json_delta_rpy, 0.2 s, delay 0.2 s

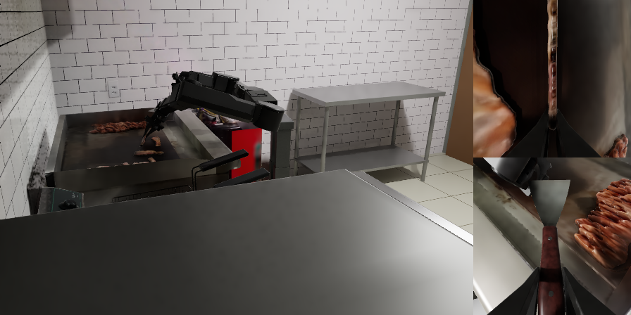R 523 -328 507, 43 64 -63, 83 -56 -1, 24. L 680 -45 384, 59 35 -73, 79 -4 62, 6. Base. Camera 517 1983 995, -14 -93 -34, -99 14 0

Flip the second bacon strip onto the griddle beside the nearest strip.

{"right": {"grip": 0.00}, "left": {"grip": 0.21}}
